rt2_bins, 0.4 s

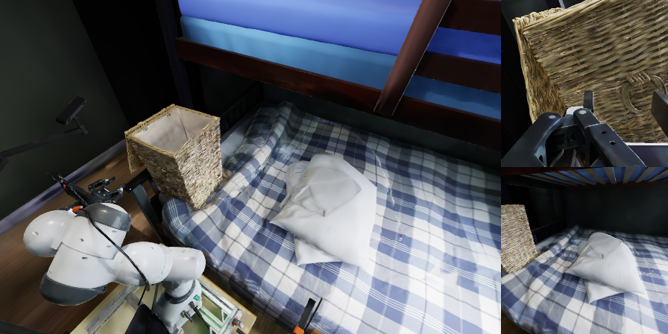R 129 459 446, 98 19 -10, 15 -94 -32, 55. Camera -107 -417 1258, 58 38 -72, 56 -83 0

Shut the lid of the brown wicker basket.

0 123 141 130 124 123 141 101
